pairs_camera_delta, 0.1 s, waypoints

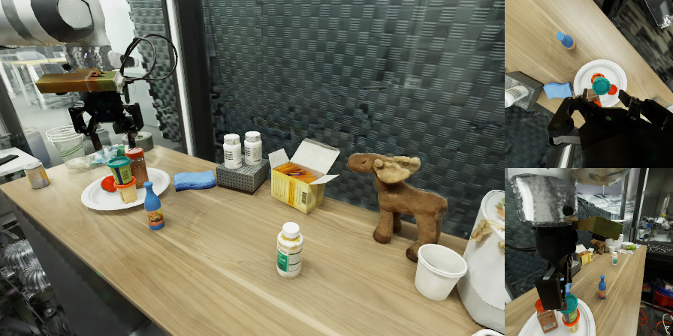R -319 -48 619, 3 89 45, -100 6 -6, 71. Camera 373, -2 -89 -45

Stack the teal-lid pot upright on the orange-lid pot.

position x=-2 y=-37 z=-21 rotation rx=-0.3 ry=-1.0 rz=+0.0 grip=+13
